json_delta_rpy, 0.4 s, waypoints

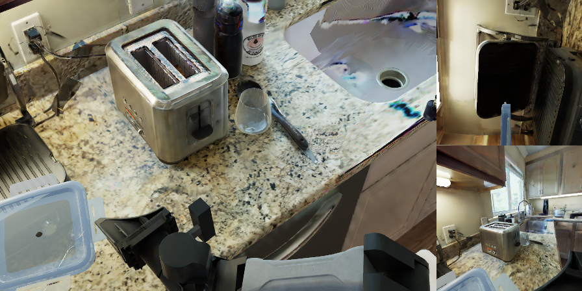R 335 207 208, 100 4 -3, -2 -10 -99, 1. Camera -186 355 1025, 51 -38 -77, -60 -80 0

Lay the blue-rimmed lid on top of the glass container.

{"arm": {"position": {"x": 8.0, "y": 55.8, "z": -35.0}, "rotation": {"roll": -3.9, "pitch": 2.3, "yaw": 6.9}, "grip": 0.00}}
